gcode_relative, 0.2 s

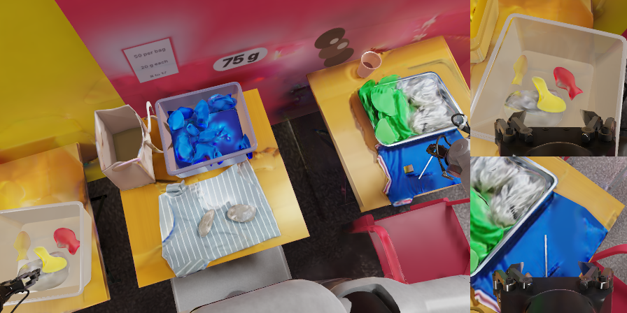R 287 -794 148, 16 -37 -91, -79 -61 11, 87. L 285 561 197, 36 1 -93, 10 -99 3, 85. Camera 141 -29 1256, 29 -8 -95, -27 -96 0

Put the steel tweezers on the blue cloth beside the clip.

M2
